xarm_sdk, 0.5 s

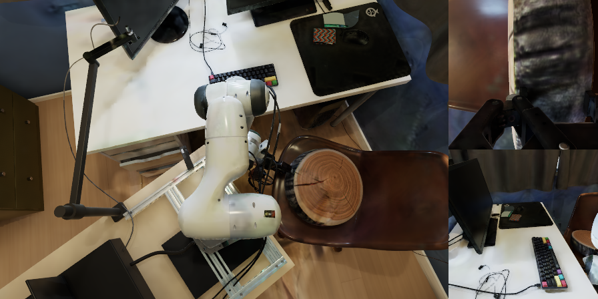R -21 -352 -178, -84 -49 -24, 20 13 -97, 55. Camera 2 -11 1046, 21 -12 -97, -59 -81 -3
arm.set_servo_cartesian([-21.4, -351.7, -178.0, -103.9, -0.9, 120.5])
arm.set_gripper_position(532)

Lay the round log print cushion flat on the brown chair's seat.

arm.set_servo_cartesian([-27.5, -350.0, -208.0, -104.8, -0.3, 119.5])
arm.set_gripper_position(161)
